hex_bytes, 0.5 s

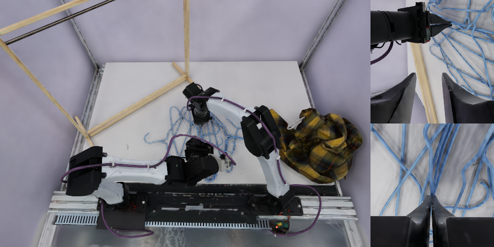R 40 918 512, -7 96 28, 97 0 24, 3. L 16 792 361, 32 45 83, 9 86 -50, 35. Camera 962, -3 87 49, 100 3 0

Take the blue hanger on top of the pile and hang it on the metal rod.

93183154188D87D883FFF86A6E7878834898A8E981
